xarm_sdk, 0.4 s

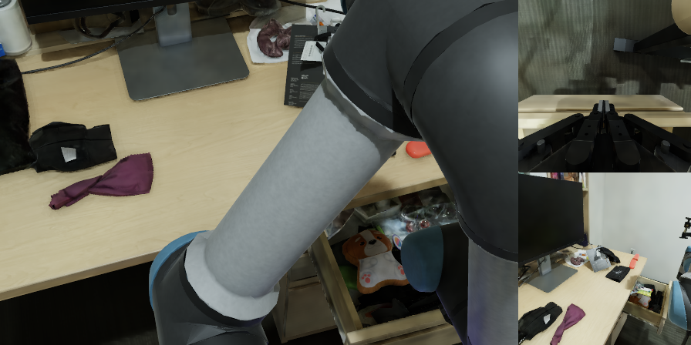R 115 -410 -59, 0 3 -100, 4 100 3, 1. Camera -194 32 851, 60 -19 -78, -30 -95 0
arm.set_servo_cartesian([115.1, -410.4, -59.3, 178.0, -0.4, 177.8])
arm.set_gripper_position(11)

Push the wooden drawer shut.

arm.set_servo_cartesian([115.4, -414.6, -83.5, 177.4, -0.4, 177.8])
arm.set_gripper_position(0)
